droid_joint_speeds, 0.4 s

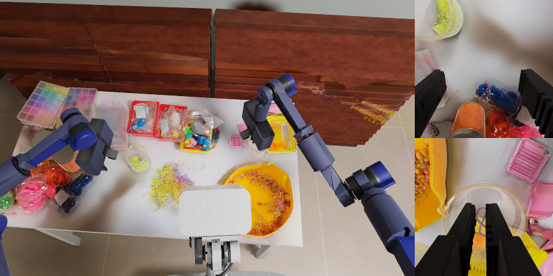R joints 12 88 54 -57 32 105 -79, 599 -172 134, -1 -1 -100, 95 32 -1, 7. L joints -32 59 -17 -91 -80 98 46, 510 330 202, -1 -4 -100, -98 22 0, 50. Camera 79 13 1216, 44 -1 -90, -4 -100 0

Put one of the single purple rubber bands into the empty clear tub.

[0.03, -0.07, 0.06, -0.01, 0.00, 0.04, -0.06, 1.00, 0.00, 0.00, 0.00, 0.00, 0.00, 0.00, 0.00, 0.39]
